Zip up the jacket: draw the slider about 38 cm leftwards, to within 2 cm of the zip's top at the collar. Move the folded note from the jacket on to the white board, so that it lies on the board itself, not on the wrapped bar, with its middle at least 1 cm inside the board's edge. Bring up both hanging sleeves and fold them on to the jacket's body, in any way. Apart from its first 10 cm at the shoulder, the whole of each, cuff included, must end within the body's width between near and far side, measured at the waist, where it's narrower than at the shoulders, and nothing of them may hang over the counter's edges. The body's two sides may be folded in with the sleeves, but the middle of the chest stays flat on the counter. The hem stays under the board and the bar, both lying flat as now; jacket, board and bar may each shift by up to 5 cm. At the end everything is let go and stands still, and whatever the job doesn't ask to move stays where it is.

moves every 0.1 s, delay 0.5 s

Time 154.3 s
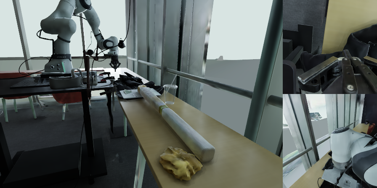C516 R430557666501600499590500543000e370410610

R506508508
R506508508
R505507506
R504506504
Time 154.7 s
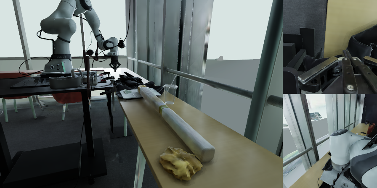C516 R429559667499600499592501538000e370411611

R503504502
R502501501
hold
R500498500
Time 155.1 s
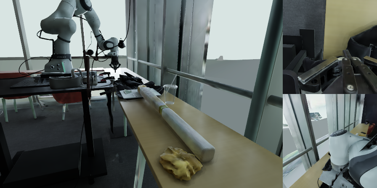C516 R430560669500600499593501537000e370412612

R499498500
R499498499
R499498499
R499498499
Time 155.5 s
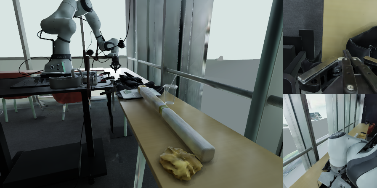C516 R431561669499600499593501536000e371414613

R499498499
R499498499
R499498499
R498512497501500497500
R496526496502500494500
R495540494502500492500
R495551491502499490500
R498553491501499490500
R501548491501499491500
R503538494501499493500
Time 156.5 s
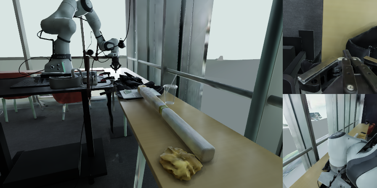C516 R430562670501600501593499536000e371415614

R505530497501499495500
R507524500501499497500
R508521502
R509516503
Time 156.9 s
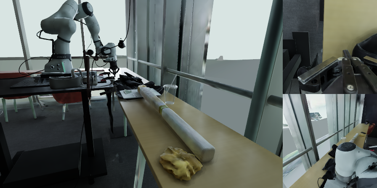C516 R427577667509600502593491535000e370422618

R509516503
R508515503
R507516503501498498500
R506517502501498498500
